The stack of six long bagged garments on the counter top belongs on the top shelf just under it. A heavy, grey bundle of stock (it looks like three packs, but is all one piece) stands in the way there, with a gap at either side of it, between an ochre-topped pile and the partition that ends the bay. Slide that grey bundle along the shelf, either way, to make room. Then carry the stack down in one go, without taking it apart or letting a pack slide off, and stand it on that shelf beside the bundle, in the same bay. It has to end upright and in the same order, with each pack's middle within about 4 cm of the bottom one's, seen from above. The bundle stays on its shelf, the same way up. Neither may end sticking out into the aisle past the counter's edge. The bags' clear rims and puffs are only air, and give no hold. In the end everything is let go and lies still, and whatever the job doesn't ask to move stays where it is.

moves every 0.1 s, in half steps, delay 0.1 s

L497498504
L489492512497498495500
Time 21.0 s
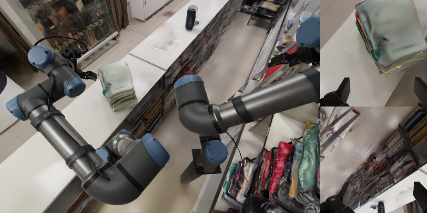C557 R628607383497588547400500493088 L401646398500588547600498503087

L477486524493498492500
L464480537490496488500
L450478551487494485500
L437480566484492480500
L426486578480492477500
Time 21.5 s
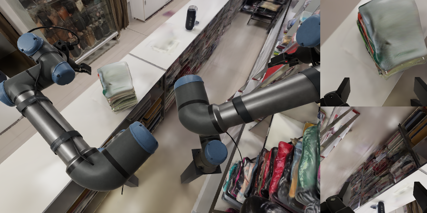C557 R628607383497588547400500493088 L393642405506591542599490507087

L417498591479492475500
L412510600477492475500
L408528607475490474500
L405544611473490474500
L407564611470490475500
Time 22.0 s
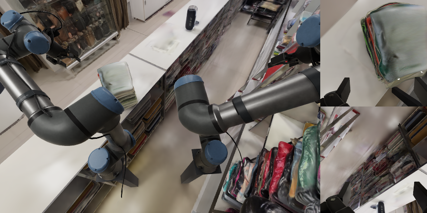C557 R628607383497588547400500493088 L374643427522594526595473517087

L411582610470490475500
L420598606472490478500
L428610599472490478500
L439616587474492480500
L449618575474492480500
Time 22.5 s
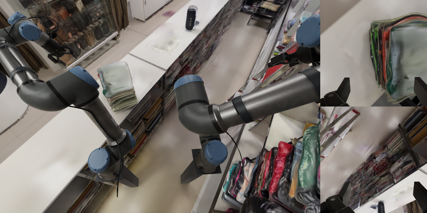C557 R628607383497588547400500493088 L355664452539592507587461531087

L460614563477494483500
L468606553479494485500
L477590540484496490500
L486570528487496493500
L493542515493498496500
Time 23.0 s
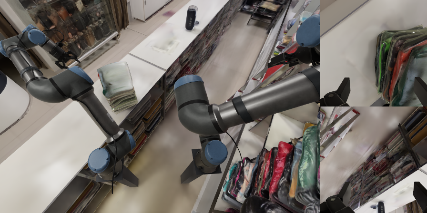C557 R628607383497588547400500493088 L347687464549587494580458542087

L497520505
L500506502
hold
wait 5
R501508506500498500500
R501532525500492502500
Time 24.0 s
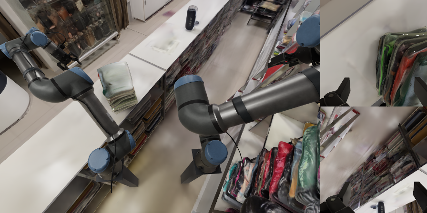C557 R628607383496588547400500493088 L346691466550586492579458544087

R497568553499482504500
R487604581500474508500
R468636606500466508500
R438662620498462510500
R403682623496458509500
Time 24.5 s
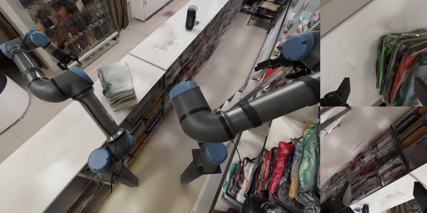C557 R624628399484588545403495475088 L346691466550586492579458544087

R370690612496460511500
R348688593496460509500
R339674566496464509500
R349650540494468507500
R375616519495476505500
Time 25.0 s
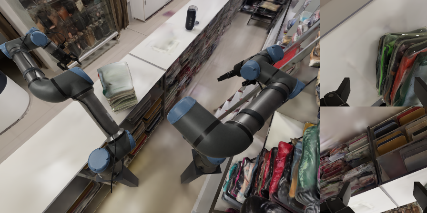C557 R596666420467588535415488449088 L346691466550586492579458544087

R419572507498484502500
R465532503500494502500
R492508500
hold
hold
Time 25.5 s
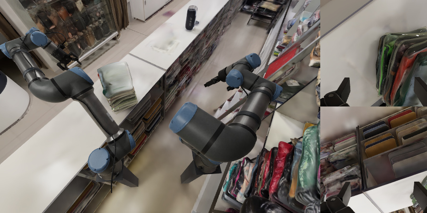C557 R579682423461587529422485440088 L346691466550586492579458544087

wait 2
R501500504500498498500
R504504521504494499500
R507508546509486498500
R507514573515480497500
R505522593519472496500
R501534613525468497500
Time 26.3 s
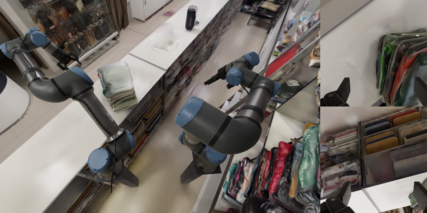C557 R580685432459586531427490432088 L346691466550586492579458544087

R495546630529462496500
R486560642534458495500
R473576650536454493500
R457592655538450494500
R439610653540448494500
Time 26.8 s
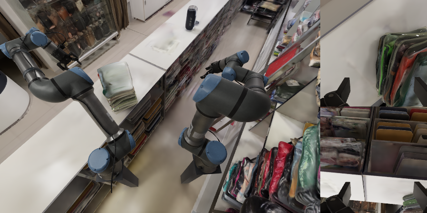C557 R577698462451579537453512413088 L346691466550586492579458544087

R422626645544446495500
R405644631546446495500
R388658613548446496500
R375668590548446496500
R362676565547448498500
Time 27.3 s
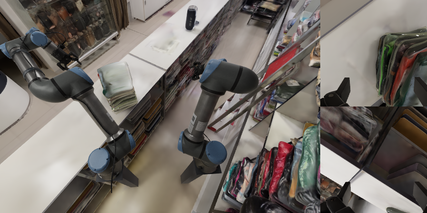C557 R557729493437567540493546411088 L346691466550586492579458544087

R355680537547450498500
R350680511547452500500
R352674485547454500500
R356668464545456499500
R367656443543460501500
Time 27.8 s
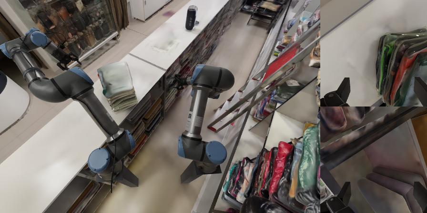C557 R524770498423553535524575438088 L346691466550586492579458544087

R379644432538464502500
R393624424534470503500
R409606426528474502500
R428584434522478501500
R450562449516484501500
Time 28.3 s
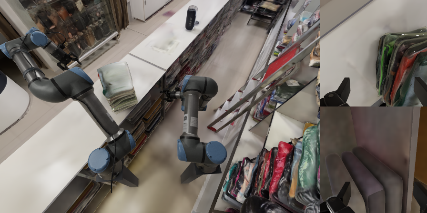C557 R500797483415544529534588467088 L346691466550586492579458544087

R470536467512490502500
R487516485506496501500
R495504497
hold
hold
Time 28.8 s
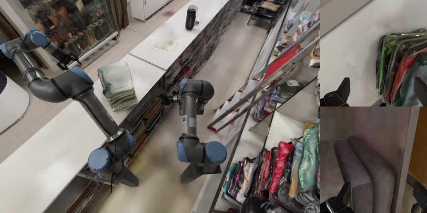C557 R493805476412541526536591477088 L346691466550586492579458544087

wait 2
R490502508
R481502514
R472504517
R472504515
R472504517
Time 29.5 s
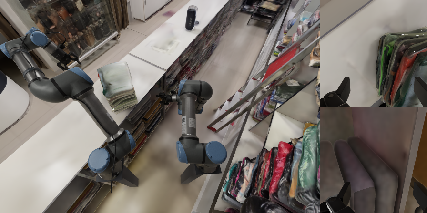C557 R490805479412541526536591477088 L346691466550586492579458544087

R474504517
R472504517498498502500
R474504515
R472504515
R474504515
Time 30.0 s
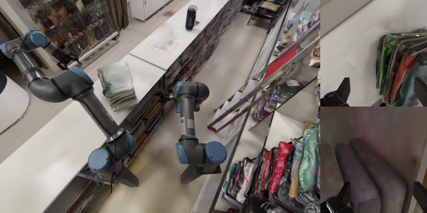C557 R484806483412541525535591477088 L346691466550586492579458544087

R472504517
R474504517
R472506517
R472504517500498500500
R472504517
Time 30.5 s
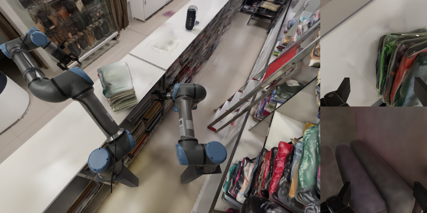C557 R477807487412541524535591477088 L346691466550586492579458544087

R474504515
R474506515
R474506515
R472504517498498500500
R472504515
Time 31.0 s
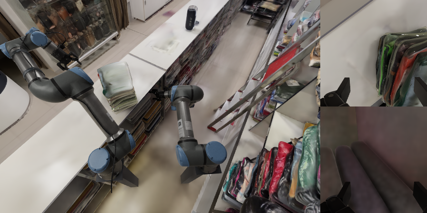C557 R471807491412541524536591477088 L346691466550586492579458544087

R472504517
R472506515
R472506517
R474506515
R474504515500498502500
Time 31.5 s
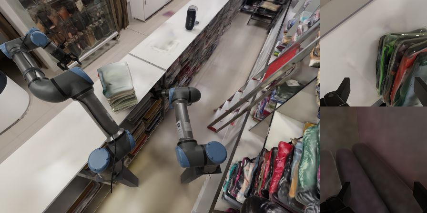C557 R465808495412541523536591477088 L346691466550586492579458544087

R474504515
R472504515
R472506515
R472506517498498500500
R472504517
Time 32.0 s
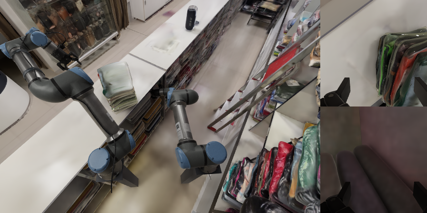C557 R459808498411540522535591477088 L346691466550586492579458544087

R479504514
R476504507
R474506507
R477504503
R480504496
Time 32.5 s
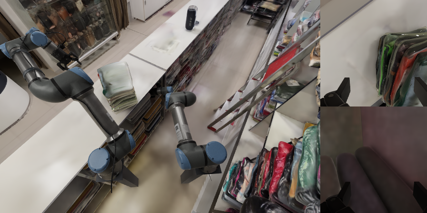C557 R453809501411540521536591477088 L346691466550586492579458544087

R482502488
R482502486
R487504485
R489504483
R491502484
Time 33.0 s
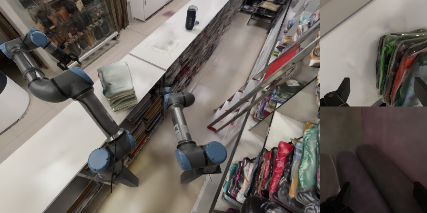C557 R450809499411540521536591477088 L346691466550586492579458544087

R491500486
R490496488
R488496487
R489496485
R482498480
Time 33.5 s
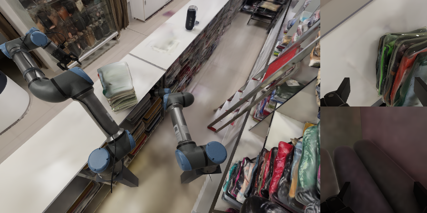C557 R447809496411540521536591477088 L346691466550586492579458544087

R476498477
R474498476
R474498476
R474498476
R474498476
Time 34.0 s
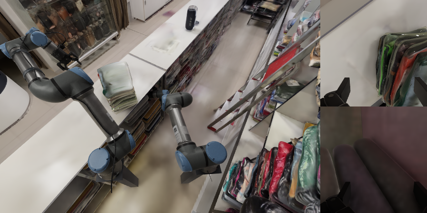C557 R443809491411540521536591477088 L346691466550586492579458544087

R476498479
R478498479
R476498479
R474498476
R474498476
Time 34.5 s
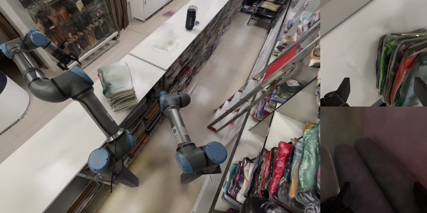C557 R437809486411540521536591477088 L346691466550586492579458544087

R474498476
R474498476
R476496479
R478496479
R478498479
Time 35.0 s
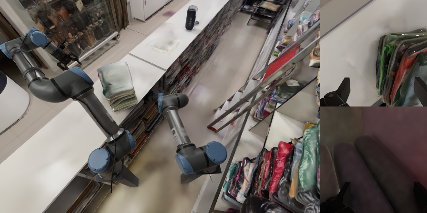C557 R432809481411540521536591477088 L346691466550586492579458544087

R474498476
R474498476
R474498476
R476498479
R478496479
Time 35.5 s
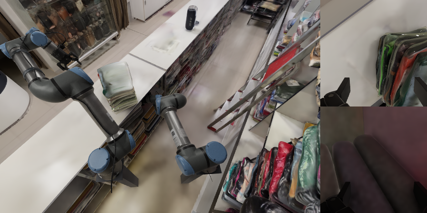C557 R427810476411540521536591477088 L346691466550586492579458544087

R484496487
R486496487
R486496489
R484496487
R486496487
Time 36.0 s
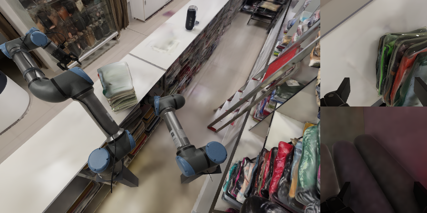C557 R424809473411540521536590477088 L346691466550586492579458544087

R486498489
R486498489
R488496491
R492498490
R492498490
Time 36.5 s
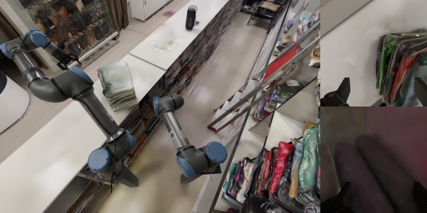C557 R421809471411540521536591477087 L346691466550586492579458544087

R491498492
R491498492
R493498494
R493498494
R493498494
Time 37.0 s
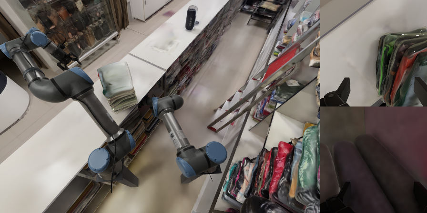C557 R420809469411540521536591477087 L346691466550586492579458544087

R493498494
R495498495
R495498495
R495498495
R493498494
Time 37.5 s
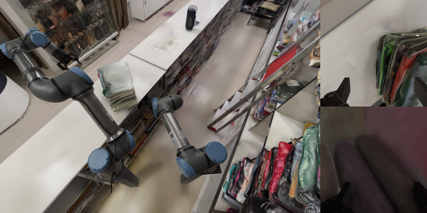C557 R419809468411540521536591477087 L346691466550586492579458544087

R495498495
R493498494
R495498495
R493498494
R497498495
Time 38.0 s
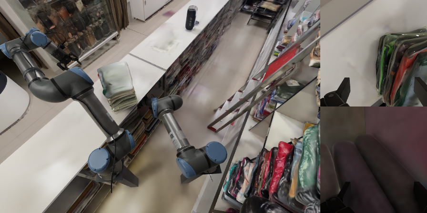C557 R418809467411540521536591477087 L346691466550586492579458544087

R497498495
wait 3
R506498501
R530502504499498496500
R565504510499494494500
R602504511498492489500
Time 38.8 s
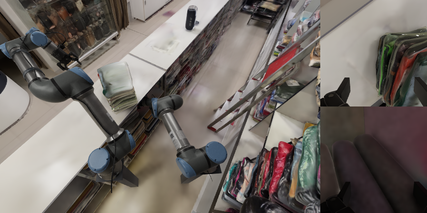C557 R419809467411541520536590477087 L346691466550586492579458544087

R628500504498492491500
R645492492496492491500
R656482478495490495500
R659468464496490499500
R653456451497492505500
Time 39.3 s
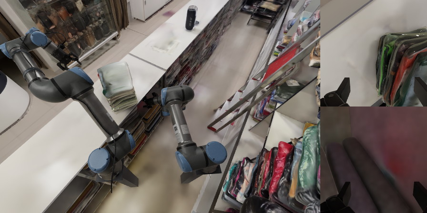C557 R447809466413548513544587477087 L346691466550586492579458544087

R641448442496496507500
R626442437498498510500
R607440437498500510500
R583444444499500512500
R560456455500500510500
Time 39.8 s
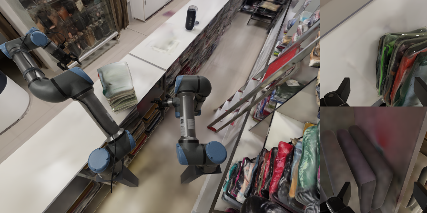C557 R478797452410542508540589477087 L346691466550586492579458544087

R536472473501500506500
R517488489
R504498499
hold
hold
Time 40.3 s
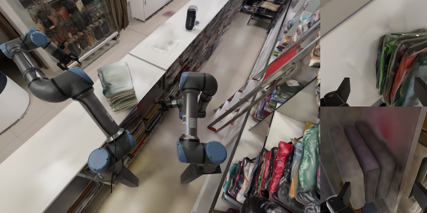C557 R486791446408538508536591477087 L346691466550586492579458544087

hold
R497498495498500502500
R481488482494498507500
R460474459486494518500
R437456438480490526500
R426442423472488535500
R418426413467488540500
R417414411462490545500
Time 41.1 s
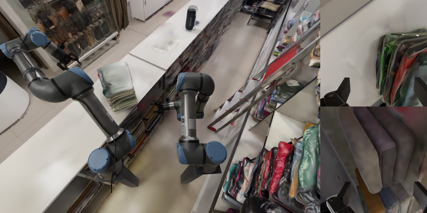C557 R475782434402521498521592465087 L346691466550586492579458544087

R419404411457492548500
R427400421451496549500
R437406432445500548500
R448412448443506545500
R457424462442510541500
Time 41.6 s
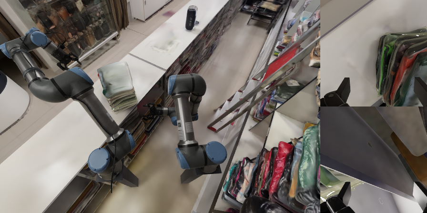C557 R458760416402481495489574434087 L346691466550586492579458544087

R466440477441516537500
R476460489442518531500
R484482497444522525500
R491500502447524518500
R495516503453524511500
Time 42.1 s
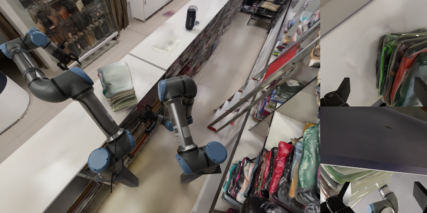C557 R451750412411460522464531412087 L346691466550586492579458544087

R502526502458522505500
R506532499465520503500
R509532498471518500500
R507526497478514499500
R504518499486508499500
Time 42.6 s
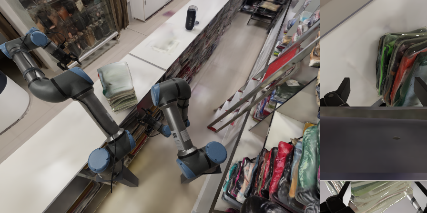C557 R452756413419467548448503415087 L346691466550586492579458544087

R502506498494504501500
hold
hold
hold
hold
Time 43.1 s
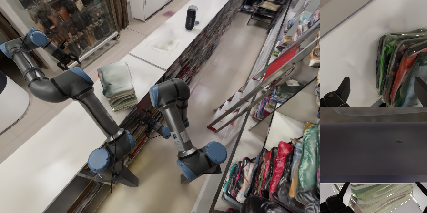C557 R453757413420469552446500416087 L346691466550586492579458544087

L513522517
L551578558
L607650604
L660702626
L686714617
L680690587
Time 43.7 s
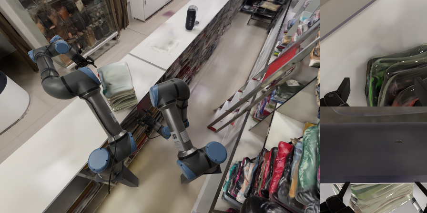C557 R453758412420469552446500416087 L362713481550586492580458544087

L629630550
L561562519
L514516503
hold
hold
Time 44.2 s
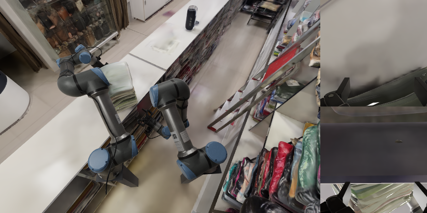C557 R453758412420469552446500416087 L387740493550586492580458544087

hold
R498500502 L506504491498500498500
R497500504 L510510480496502497500
R495498503 L514512474495502497500
R497496504 L514508474495504497500
R495494505 L516508475495504497500
R497494505 L516510473495504497500
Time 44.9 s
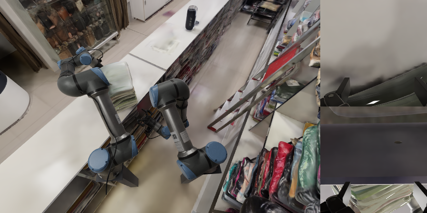C557 R452758412420469552446499416087 L390743488552585488579458544087

R497494505 L512506480
R494494507 L510502482
R490492508 L510496484
R488490510 L510496482
R488490510 L510496482
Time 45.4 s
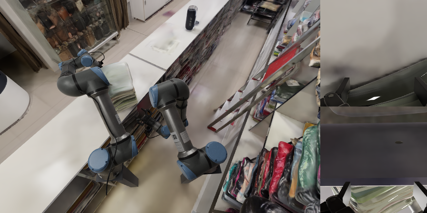C557 R451757413420469552446499416087 L393744483553584486579458544087

R492492511 L507496477500496500500
R494492507 L506496471500494500500
R497494505 L503494468500490500500
R495494505 L503496468500490500500
R495494505 L500496469500490500500
